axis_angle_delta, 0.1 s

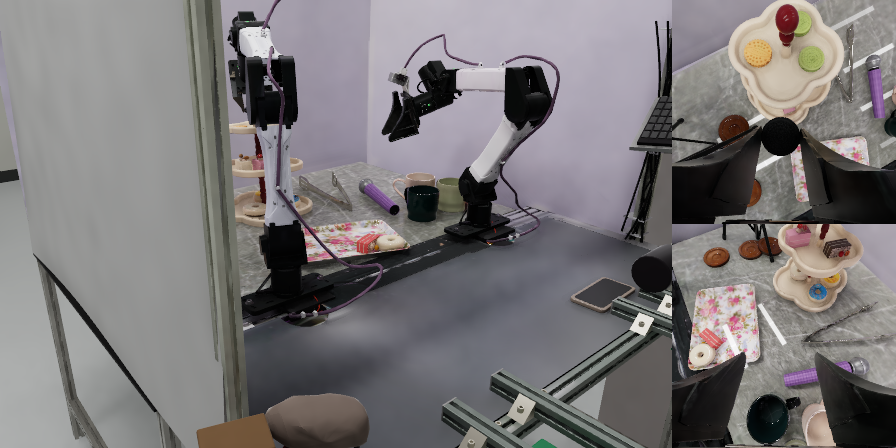R 251 -205 249, 47 81 -35, 86 -50 0, 87. L 420 116 334, 66 -38 -65, -47 -88 5, 45. Camera -881 879 583, 73 -58 -36, -62 -78 0

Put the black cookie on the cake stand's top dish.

right position: 0.0 0.0 0.0; gripper: 8.7
left position: 3.9 -2.3 -2.1; rotation: -0.25 0.54 -0.80 1.8; gripper: 3.9
